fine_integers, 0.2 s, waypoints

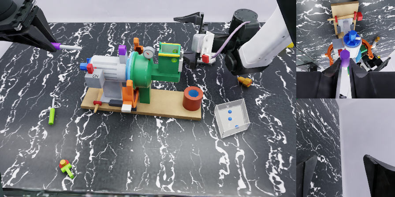R 494 -49 106, 14 99 1, 34 -6 94, 90. L 291 238 209, 18 -22 -96, 98 -6 20, 14. Camera -104 -8 483, 67 5 -74, 6 -100 -2
49435,-4930,10623,-5129,-20482,-21198,9049,29097,23795,20851,21041,19320,-206,1361

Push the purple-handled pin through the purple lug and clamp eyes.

49453,-4942,10622,-5148,-20483,-21207,9050,31537,20662,20254,20852,18845,-382,0
